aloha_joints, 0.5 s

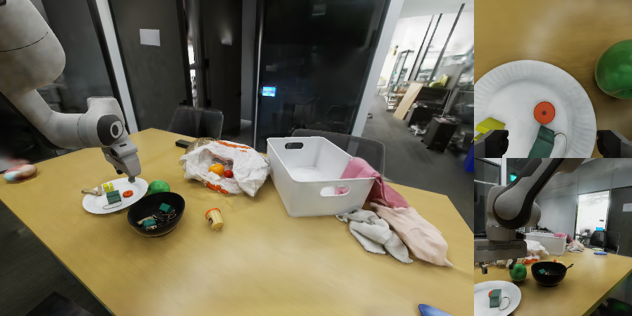R joints 28 27 3 -120 0 148 90, 508 300 101, 2 3 -100, -26 -97 -3, 77. Camera 102 -313 477, 83 33 -45, 37 -93 0
[0.482, 0.463, 0.049, -2.094, -0.004, 2.586, 1.576, 0.98]

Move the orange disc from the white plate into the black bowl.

[0.528, 0.522, 0.032, -2.023, -0.033, 2.542, 1.632, 1.00]
